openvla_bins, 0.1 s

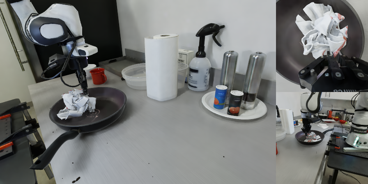R -233 0 725, 8 90 44, -41 -37 83, 15. Camera 384, -8 -89 -44

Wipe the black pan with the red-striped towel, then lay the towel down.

126 128 131 128 128 128 0
